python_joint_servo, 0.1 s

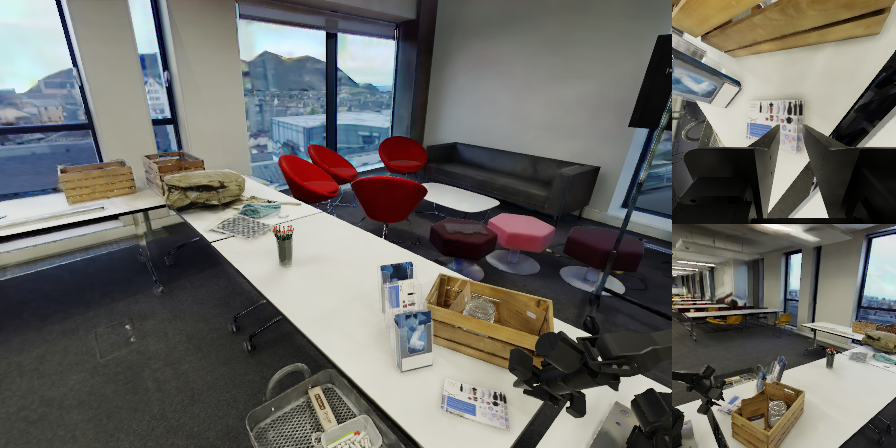R joints 34 59 26 -25 20 90, 233 86 91, 59 -2 -81, -71 -48 -51, 25. Camera 54 809 778, 72 -57 -39, -62 -79 0
arm.servo_j([0.588, 1.037, 0.447, -0.442, 0.347, 1.564])
arm.gripper.move(0.025)

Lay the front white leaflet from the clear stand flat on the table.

arm.servo_j([0.589, 1.019, 0.472, -0.490, 0.346, 1.566])
